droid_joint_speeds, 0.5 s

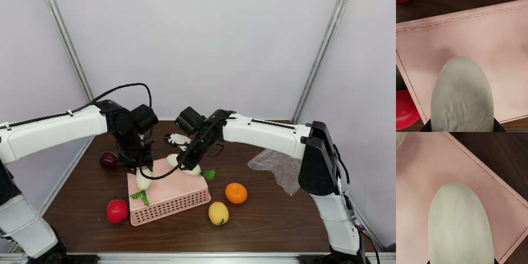R joints 57 124 115 -53 -2 -5, 285 49 137, 21 41 -89, 88 -47 -1, 41. L joints -41 93 83 -71 1 -50, 243 186 150, 9 -11 -99, 16 -98 12, 51. Camera -173 1 651, 78 0 -63, 0 -100 0

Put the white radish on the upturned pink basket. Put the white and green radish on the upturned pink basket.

[0.00, -0.02, -0.16, 0.15, 0.00, 0.00, 0.61, 0.01, -0.01, -0.14, 0.13, 0.01, 0.01, 0.51]
